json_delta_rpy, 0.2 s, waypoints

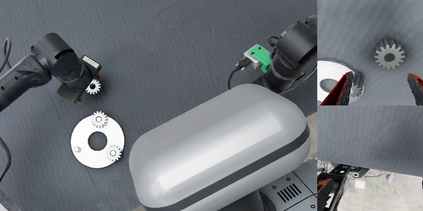R 180 -239 149, -15 6 -99, 11 -99 -7, 92. L 404 125 66, -12 -5 -99, 47 -88 -1, 60. Camera 154 63 1029, 13 -7 -99, -47 -88 0

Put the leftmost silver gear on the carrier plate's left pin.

{"left": {"position": {"x": 11.4, "y": -11.5, "z": 0.3}, "rotation": {"roll": -0.4, "pitch": -0.3, "yaw": -0.3}, "grip": 0.66}}
